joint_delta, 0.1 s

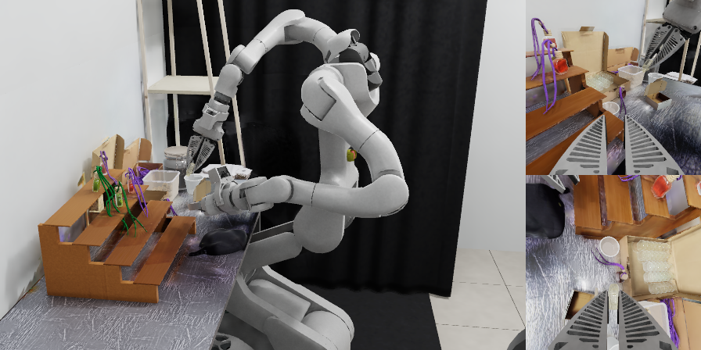R joints 31 -44 -119 -129 58 -49 15, 238 -20 164, 33 30 -90, 91 14 38, 15. L joints 141 12 -25 -148 -13 24 -37, 116 193 123, 78 -47 -40, -52 -86 0, 29. Base. Camera -673 1681 831, 34 -88 -34, -93 -36 0

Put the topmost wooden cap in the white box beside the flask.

R500500500500500500500493 L500500500500500500500501 B500500488
